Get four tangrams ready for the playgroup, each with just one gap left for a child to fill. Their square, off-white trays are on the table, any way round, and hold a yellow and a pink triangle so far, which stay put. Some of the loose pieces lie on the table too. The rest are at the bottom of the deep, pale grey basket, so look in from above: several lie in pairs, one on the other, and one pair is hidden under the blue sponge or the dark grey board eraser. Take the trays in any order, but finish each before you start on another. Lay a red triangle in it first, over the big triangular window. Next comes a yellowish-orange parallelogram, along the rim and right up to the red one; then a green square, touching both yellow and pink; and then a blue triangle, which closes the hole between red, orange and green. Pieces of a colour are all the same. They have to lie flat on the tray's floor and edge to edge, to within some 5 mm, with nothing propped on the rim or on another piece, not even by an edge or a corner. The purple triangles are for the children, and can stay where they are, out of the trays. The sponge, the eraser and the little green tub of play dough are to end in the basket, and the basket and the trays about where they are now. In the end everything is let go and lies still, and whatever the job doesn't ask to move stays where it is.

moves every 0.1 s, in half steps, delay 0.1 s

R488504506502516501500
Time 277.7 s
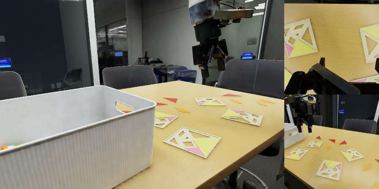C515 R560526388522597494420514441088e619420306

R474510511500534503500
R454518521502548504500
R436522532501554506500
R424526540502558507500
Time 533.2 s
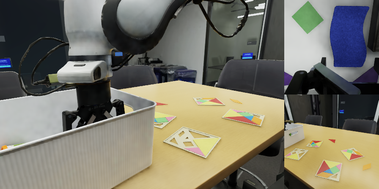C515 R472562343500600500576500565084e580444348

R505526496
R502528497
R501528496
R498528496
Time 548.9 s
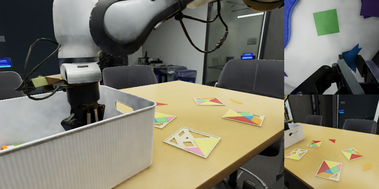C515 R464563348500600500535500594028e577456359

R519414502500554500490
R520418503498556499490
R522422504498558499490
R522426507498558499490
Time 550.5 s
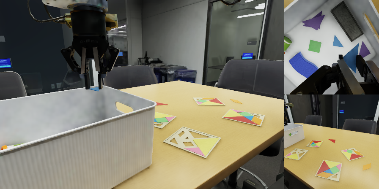C515 R470525355499600499600501504028e588437344

R528502506501512498490
R526508502501506498490
R523508503
R522508504
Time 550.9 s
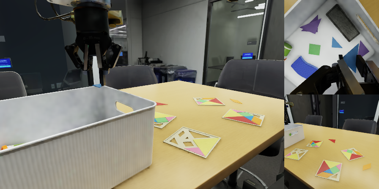C515 R471524356499600500600501497028e589435343

R518504503
R510502503
hold
hold
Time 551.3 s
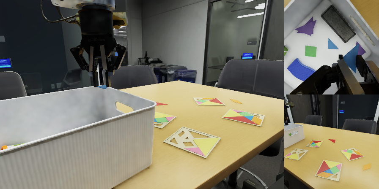C515 R474525357501600500600499495028e591434342

R495500496
R495500496
R494500498
R496500499
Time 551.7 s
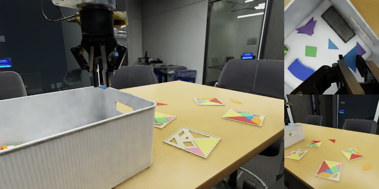C515 R474525356500600500600500495028e591434341

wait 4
R505496506498516499490
R512490514498532499490
R525490527500548500490
R537490538500556500490
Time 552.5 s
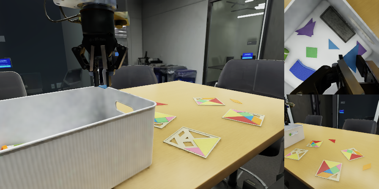C515 R475524357500600499599500488028e592433341

R548492546503558500490
R555498550504560498490
R558502549507560498490
R558504549507560498490
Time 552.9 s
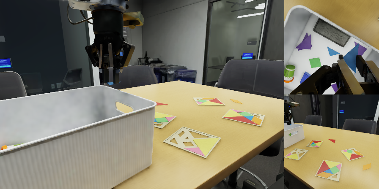C515 R479524362499600497594500465028e595432340

R559504548507560498490
R559504548507562498490
R561504549507562498490
R559504548507562498490
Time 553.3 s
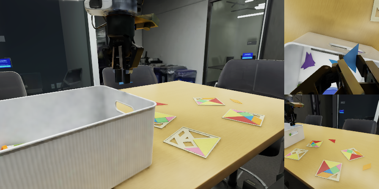C515 R487525370499600497578499437028e598429336

R559504548507560498490
R558504546507560498490
R558504546505560496490
R558504546505562496490
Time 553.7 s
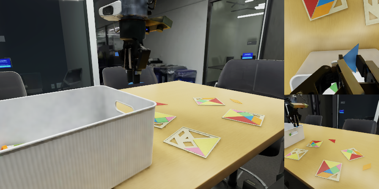C515 R493526377499600497560498420028e600427333

R556504545505562496490
R556504545506560499490
R555506544506560499490
R555506544504560498490
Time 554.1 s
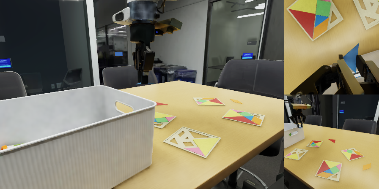C515 R500528384499600498534498406028e602426332

R555506544505560496490
R555504544504560498490
R553506543504560498490
R554506541504560498490
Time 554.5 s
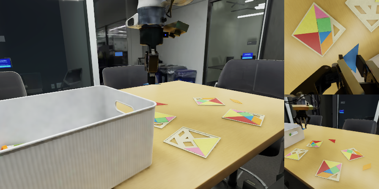C515 R507530391499600498507498400028e604426331

R554506541504560498490
R554506541504560498490
R551506541504560498490
R551506541504562498490
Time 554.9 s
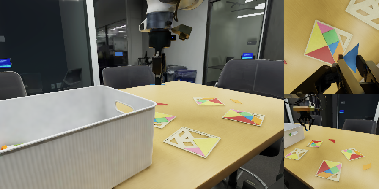C515 R515532399499600498474498403028e605425331

R551506541504560498490
R553506540504560498490
R553506540502560497490
R553508540502560497490
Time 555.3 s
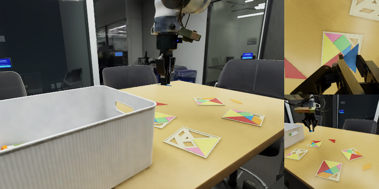C515 R522534406499600499448498415028e606425332

R551508541502560497490
R550510543502560497490
R550512543502560497490
R547514543502558497490
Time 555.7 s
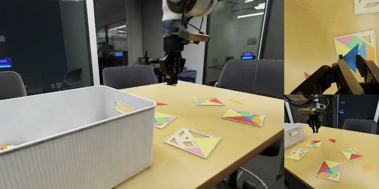C515 R529535411499600499428499431028e607425333

R547516543502558497490
R546518545502558497490
R545520547502558497490
R547522548502558497490
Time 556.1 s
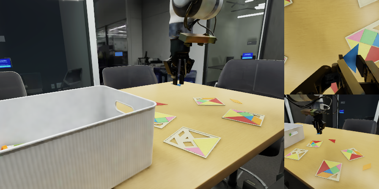C515 R537537418499600499409499458028e609426334

R547522548501558496490
R545524549501558496490
R545522549501558496490
R543522553501558496490
